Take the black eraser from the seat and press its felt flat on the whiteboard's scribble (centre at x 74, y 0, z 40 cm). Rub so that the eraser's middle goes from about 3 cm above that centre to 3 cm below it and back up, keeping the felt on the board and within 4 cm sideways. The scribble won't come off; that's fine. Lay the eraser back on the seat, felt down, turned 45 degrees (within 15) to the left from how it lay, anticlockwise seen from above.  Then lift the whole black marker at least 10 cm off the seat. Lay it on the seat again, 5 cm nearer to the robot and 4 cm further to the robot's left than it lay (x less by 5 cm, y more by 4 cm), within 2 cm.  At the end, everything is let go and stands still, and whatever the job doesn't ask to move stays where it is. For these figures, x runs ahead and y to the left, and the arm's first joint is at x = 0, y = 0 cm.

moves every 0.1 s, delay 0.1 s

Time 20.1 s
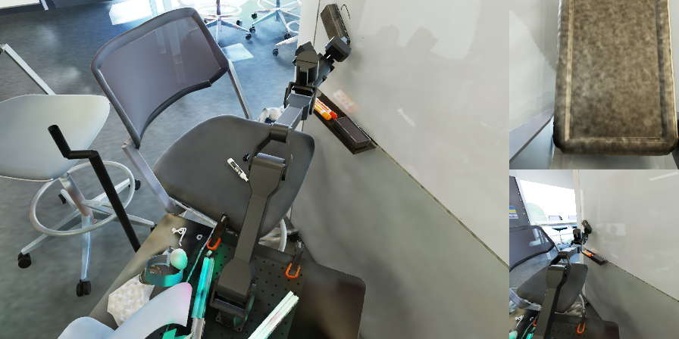C546 R564609478558469576527420446048

R500505501
R499510504
R498508504
R498504502
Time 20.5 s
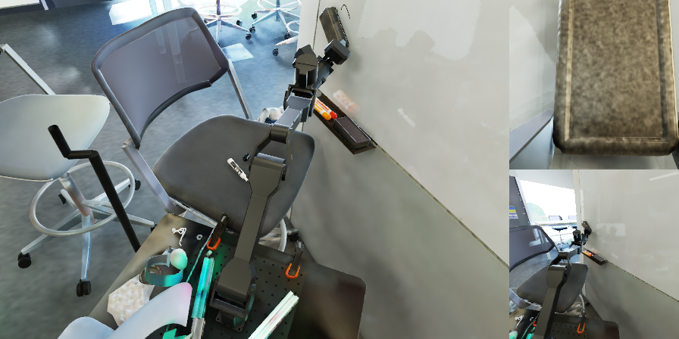C546 R564609478558468575527421445048

R500502501
R500502501
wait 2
R500501500503500499500
R499501500507500497500
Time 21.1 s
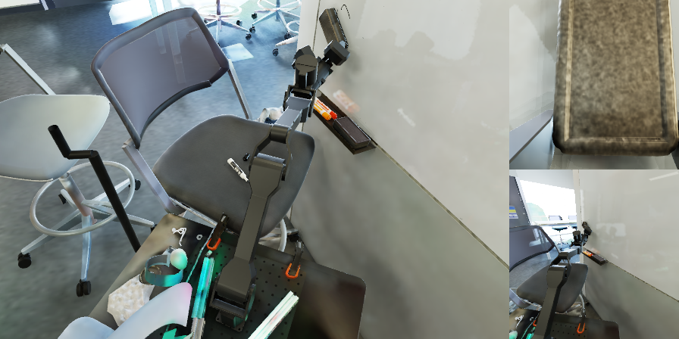C546 R564610478558467575527421445048

R500499499505500497500
R501497498
R501493497
R501491496
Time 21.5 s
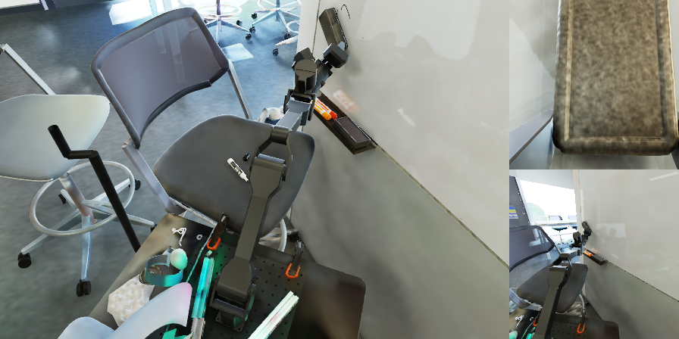C546 R564610478557463573526423441048

R502488495
R503487494
R502484494501501500500
R502483493
